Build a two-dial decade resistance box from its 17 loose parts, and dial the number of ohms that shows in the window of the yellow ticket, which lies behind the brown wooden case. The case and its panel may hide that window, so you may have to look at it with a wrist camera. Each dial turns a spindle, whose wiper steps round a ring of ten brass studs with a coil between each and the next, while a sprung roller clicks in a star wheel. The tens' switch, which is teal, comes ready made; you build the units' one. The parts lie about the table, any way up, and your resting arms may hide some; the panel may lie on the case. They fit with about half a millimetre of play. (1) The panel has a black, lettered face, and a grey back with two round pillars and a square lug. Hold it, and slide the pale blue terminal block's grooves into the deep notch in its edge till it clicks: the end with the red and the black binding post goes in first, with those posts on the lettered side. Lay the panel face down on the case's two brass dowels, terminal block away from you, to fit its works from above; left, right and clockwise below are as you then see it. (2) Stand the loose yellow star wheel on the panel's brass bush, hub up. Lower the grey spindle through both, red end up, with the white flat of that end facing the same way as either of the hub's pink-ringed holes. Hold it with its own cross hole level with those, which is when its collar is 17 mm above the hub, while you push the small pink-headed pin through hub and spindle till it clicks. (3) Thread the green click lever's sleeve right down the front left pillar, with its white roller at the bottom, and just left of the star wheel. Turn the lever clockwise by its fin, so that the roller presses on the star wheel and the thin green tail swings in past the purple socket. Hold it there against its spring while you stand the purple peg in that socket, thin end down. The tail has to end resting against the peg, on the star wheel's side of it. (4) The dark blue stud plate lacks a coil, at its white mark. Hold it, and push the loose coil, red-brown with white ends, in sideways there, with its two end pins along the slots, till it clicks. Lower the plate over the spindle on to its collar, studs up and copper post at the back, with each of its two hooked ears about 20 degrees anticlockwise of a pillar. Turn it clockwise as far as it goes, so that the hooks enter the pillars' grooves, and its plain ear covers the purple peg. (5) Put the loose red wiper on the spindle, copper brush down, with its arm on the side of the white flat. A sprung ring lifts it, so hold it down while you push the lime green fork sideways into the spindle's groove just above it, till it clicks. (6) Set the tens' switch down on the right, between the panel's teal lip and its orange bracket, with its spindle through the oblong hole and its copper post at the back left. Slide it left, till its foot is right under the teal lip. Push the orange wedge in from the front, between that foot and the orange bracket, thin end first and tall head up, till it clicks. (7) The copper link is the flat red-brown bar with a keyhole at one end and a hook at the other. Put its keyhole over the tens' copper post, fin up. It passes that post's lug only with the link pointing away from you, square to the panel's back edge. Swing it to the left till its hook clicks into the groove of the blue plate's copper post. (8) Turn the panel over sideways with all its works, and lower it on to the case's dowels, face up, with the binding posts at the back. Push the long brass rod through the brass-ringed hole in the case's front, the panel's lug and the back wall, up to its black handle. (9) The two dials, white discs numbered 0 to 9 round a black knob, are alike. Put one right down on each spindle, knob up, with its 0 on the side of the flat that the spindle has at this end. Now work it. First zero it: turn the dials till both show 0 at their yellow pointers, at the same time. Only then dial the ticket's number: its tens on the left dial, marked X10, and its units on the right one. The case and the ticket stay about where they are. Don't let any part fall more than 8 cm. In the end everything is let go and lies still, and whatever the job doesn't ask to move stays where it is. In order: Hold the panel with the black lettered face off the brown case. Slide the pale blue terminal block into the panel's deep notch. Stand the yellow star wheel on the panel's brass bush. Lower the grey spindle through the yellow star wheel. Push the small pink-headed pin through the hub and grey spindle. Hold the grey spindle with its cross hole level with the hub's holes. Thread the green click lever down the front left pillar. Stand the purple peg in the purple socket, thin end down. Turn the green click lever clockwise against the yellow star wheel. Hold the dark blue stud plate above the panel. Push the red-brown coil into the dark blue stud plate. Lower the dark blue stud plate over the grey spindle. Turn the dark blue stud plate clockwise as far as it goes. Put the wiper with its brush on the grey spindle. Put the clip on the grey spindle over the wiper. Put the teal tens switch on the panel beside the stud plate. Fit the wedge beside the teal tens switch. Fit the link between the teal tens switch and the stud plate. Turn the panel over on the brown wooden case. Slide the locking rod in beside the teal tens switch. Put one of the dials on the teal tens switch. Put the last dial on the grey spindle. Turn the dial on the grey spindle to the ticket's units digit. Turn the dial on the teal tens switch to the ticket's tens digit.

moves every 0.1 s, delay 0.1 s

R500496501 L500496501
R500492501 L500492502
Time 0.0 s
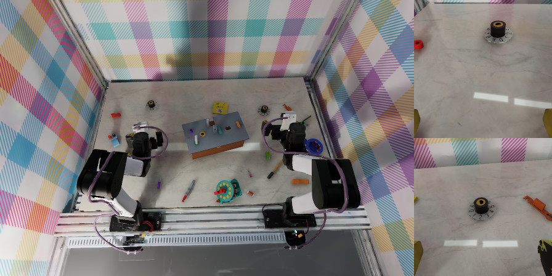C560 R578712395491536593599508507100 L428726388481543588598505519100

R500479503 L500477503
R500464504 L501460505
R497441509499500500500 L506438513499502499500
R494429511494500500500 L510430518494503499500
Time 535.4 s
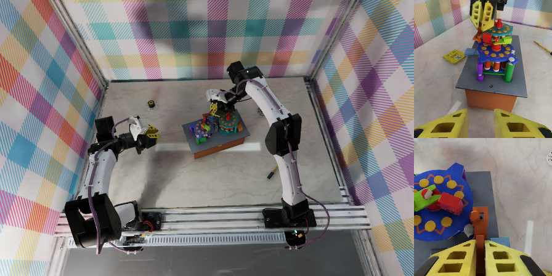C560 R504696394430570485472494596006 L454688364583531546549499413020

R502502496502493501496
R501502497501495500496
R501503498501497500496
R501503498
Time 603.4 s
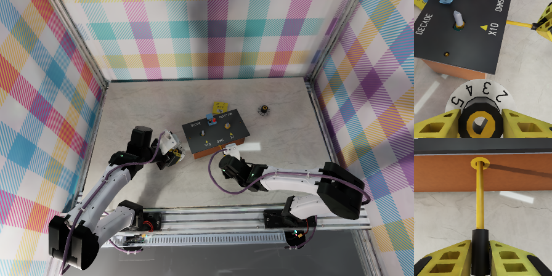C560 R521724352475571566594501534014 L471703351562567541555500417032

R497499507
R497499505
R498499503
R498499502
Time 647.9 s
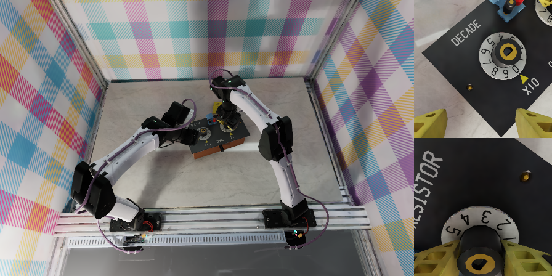C560 R523714389501600500577499436032 L482700369529586542591489461055

R499498500
R499498500
R499498500
R499498500
R499498500
R499498500
R499498500
R499498500
R499498500
R499498500
R499499500500497500490
R500500499499495499490
R500500499500489499490
R500500499500484498490
R501500499500480498490
R501500499501478498490
R501500499500476499490
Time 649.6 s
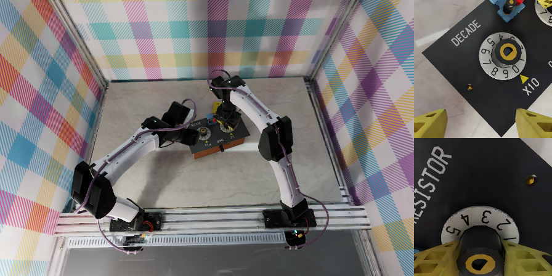C560 R523714389502600500583499445032 L482700369529586542591489461055

R501500499500475499490
R501500499500474498490
R501500499500474498490
R501500500500474498490
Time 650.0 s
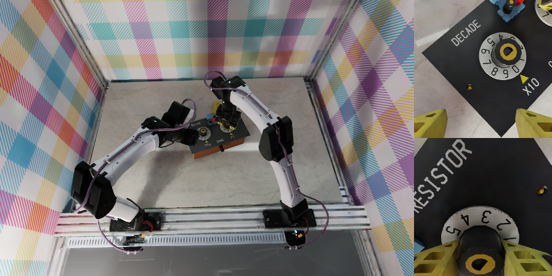C560 R523714389502600501592499462032 L482700369529586542591489461055

R501500500500474498490
R501500500500476499490
R501500500500478499490
R500500500500484499490
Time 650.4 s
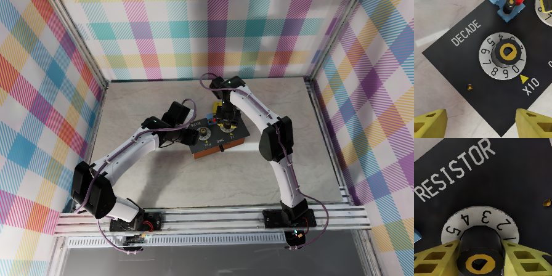C560 R523714389502600501598498482032 L482700369529586542591489461055

R500500500500489499490
R500500500500493499490
R500500500500495499490
R500500500500496500490
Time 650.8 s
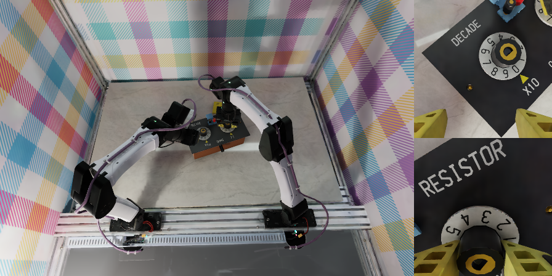C560 R523714389502600501599498489032 L482700369529586542591489461055

R500500500500496500490
R500500500500497500490
hold
hold
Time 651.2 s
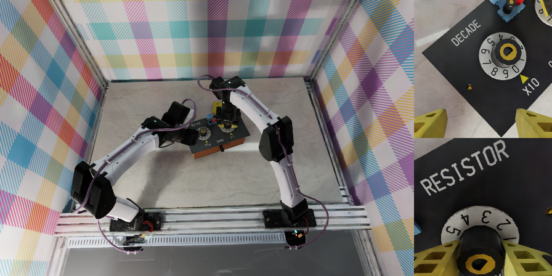C560 R523714389502600501600498492032 L482700369529586542591489461055

hold
R500500499500496499490
R500500499500493499490
R500500499500487499490
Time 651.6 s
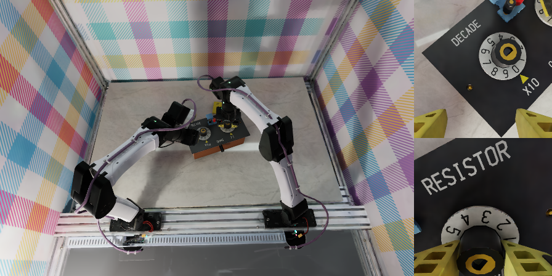C560 R523714389503600501600497495032 L482700369529586542591489461055

R500500499499484499490
R502500500499481499490
R503500501499480499490
R503500501499478499490
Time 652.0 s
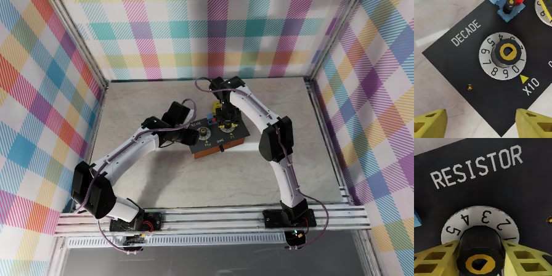C560 R523714389503600502600497509032 L482700369529586542591489461055

R502500501499477499490
R503500501499477499490
R503500501500476499490
R502500501500476499490
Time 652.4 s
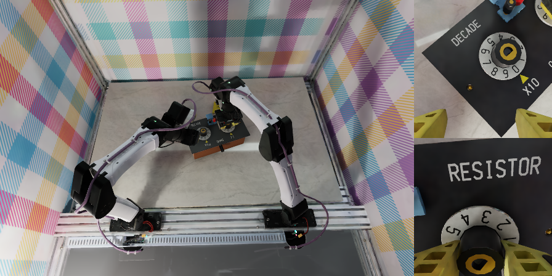C560 R523714389503600502594496533032 L482700369529586542591489461055

R502500501500476499490
R502500501499477499490
R502500501499478499490
R502500501499478500490
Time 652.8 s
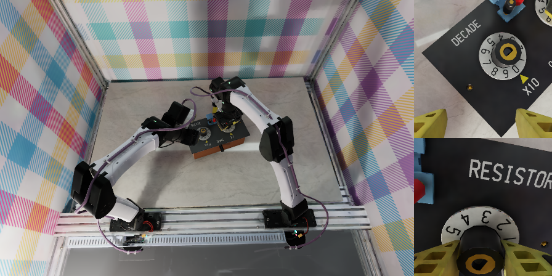C560 R523714389504600502586496552032 L482700369529586542591489461055

R502501501499478500490
R502501501499478500490
R502501501499477500490
R502501501499477500490
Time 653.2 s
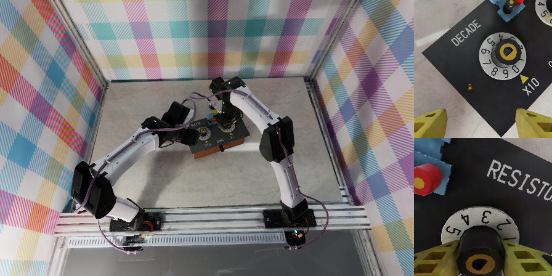C560 R523714389504600503572495569032 L482700369529586542591489461055

R502501501499477500490
R502501501499477500490
R502501501499477500490
R502501501499477500490
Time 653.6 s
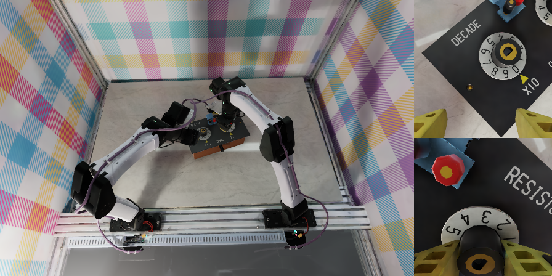C560 R523714389504600503555495583032 L482700369529586542591489461055

R502501501499477500490
R502501501499478500490
R502501501499478500490
R502501501499478500490
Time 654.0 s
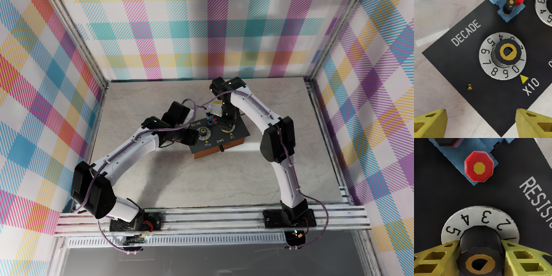C560 R523714389503600504535495594032 L482700369529586542591489461055

R502501501499478500490
R502501502498478500490
R502501501498477500490
R502501501498477500490
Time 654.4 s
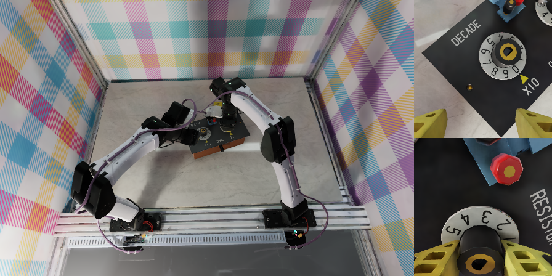C560 R523714389503600505514495599032 L482700369529586542591489461055

R502501502498477500490
R502501502498477500490
R502501502498478500490
R502501502498481501490
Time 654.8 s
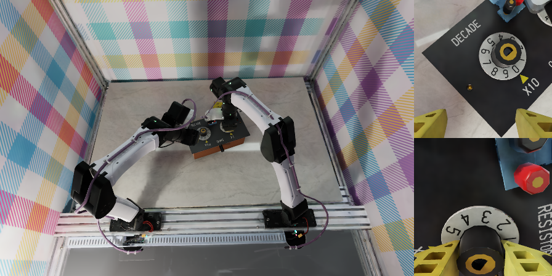C560 R523714389503600505490496599032 L482700369529586542591489461055

R502501502498484501490
R502501501498490501490
R502501501498495501490
R502501501498498502490
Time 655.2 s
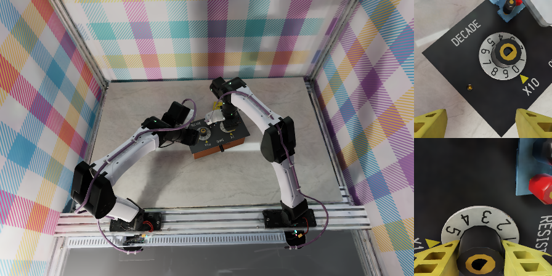C560 R523714389503600505474496597032 L482700369529586542591489461055

R502501501
R502501501
R502501501498502502490
R501501500498502502490
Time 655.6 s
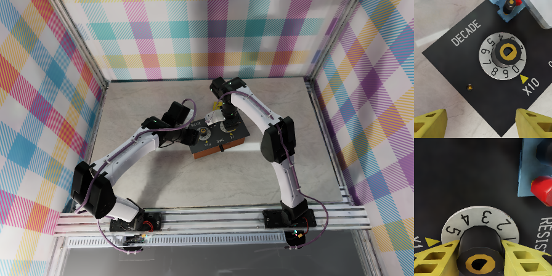C560 R523714389503600505472496596032 L482700369529586542591489461055

R500501500498501502490
hold
hold
hold
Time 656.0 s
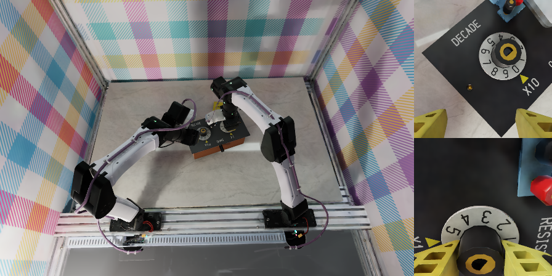C560 R523714389502600504472497596032 L482700369529586542591489461055

hold
hold
hold
hold
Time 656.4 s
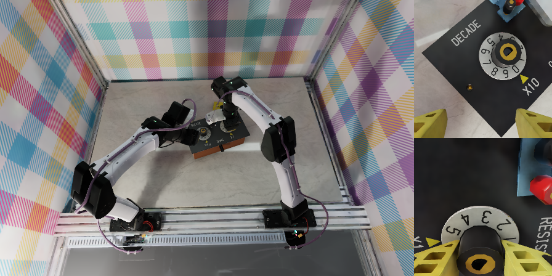C560 R523714389501600504473497596032 L482700369529586542591489461055

hold
R500502500
R500503500
R500503500
R500502499499501499490
R500501499
R500502499499502499490
